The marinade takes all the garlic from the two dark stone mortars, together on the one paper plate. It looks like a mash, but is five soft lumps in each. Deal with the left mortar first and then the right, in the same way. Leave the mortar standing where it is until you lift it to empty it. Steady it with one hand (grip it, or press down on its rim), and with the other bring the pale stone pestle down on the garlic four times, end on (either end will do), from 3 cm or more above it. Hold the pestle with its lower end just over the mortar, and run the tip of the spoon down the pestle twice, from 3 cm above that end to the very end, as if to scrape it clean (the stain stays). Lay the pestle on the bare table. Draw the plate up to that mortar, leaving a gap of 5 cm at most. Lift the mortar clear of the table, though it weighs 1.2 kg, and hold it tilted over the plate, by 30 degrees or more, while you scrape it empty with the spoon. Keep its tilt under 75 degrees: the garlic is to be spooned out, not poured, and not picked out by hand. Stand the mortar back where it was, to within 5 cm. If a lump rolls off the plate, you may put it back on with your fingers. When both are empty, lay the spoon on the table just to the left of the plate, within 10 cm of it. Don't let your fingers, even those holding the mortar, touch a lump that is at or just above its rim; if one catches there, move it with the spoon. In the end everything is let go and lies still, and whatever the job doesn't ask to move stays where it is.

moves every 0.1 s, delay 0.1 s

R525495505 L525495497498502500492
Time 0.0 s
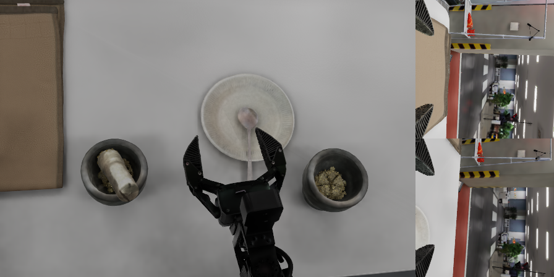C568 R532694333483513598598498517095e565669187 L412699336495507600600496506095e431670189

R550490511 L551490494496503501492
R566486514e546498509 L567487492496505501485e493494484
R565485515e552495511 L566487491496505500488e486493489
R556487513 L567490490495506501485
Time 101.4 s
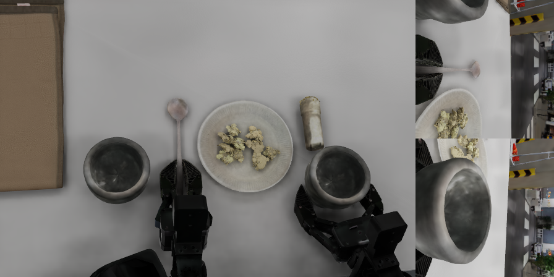C568 R582725322477535591597500525090e623633238 L515727323496543590600500505016e444670231

R497506492 L501499500500500500507
R497508491
R497509490498498500500
R497507492
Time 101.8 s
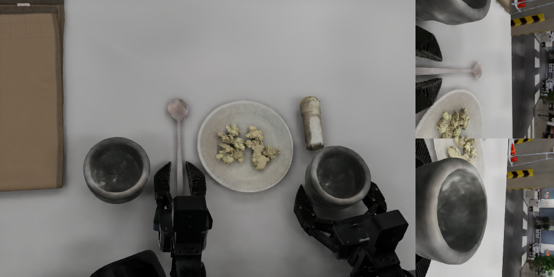C568 R581725322476535591597501526095e623633238 L515727323496543590600501505028e443670231

R499504495
R499502498
R499501498
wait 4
R504499485 L500483499
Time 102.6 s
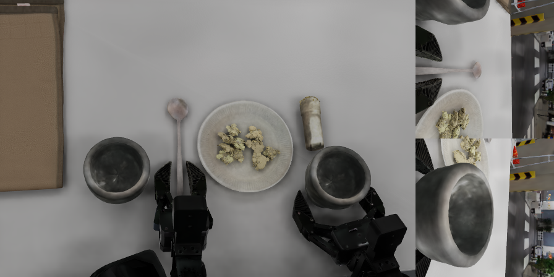C568 R581726320475536590596501526095e623633236 L515727323496543590600501505028e442670232

R507497471 L500466498
R510498463 L501458493
R510497464 L500460487
R508481472 L501467484
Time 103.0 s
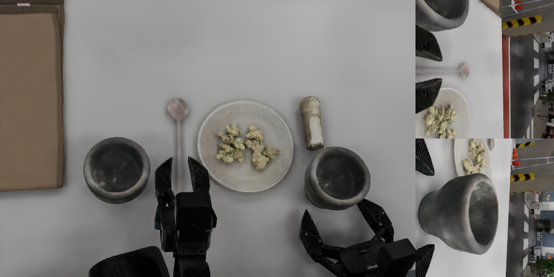C568 R584724308475535590596501527095e627629232 L515713319495544590600501505028e439670232

R505465480 L501471484e494504487
R503456491 L501480488e497505484
R500458495 L499488491
R500468497 L498495496
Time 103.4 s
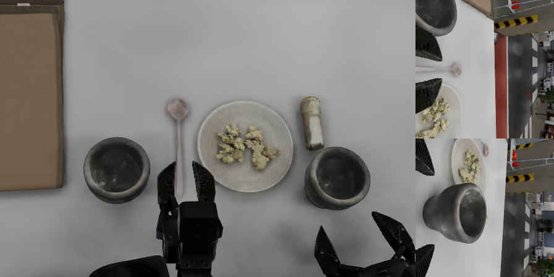C568 R586710301475537590596500527095e632619225 L516703315496543590600500505028e437670230

R500477499 L499499499
R500488500 L498502500e501503491
R500495502 L498502500e501503491
R499498502 L499502498
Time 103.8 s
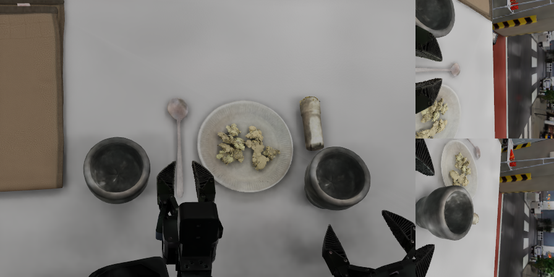C568 R586705300475536590596501526095e634613220 L516703315496543590600500504028e437671228

R500498502
R500498502
R501499502
hold
hold
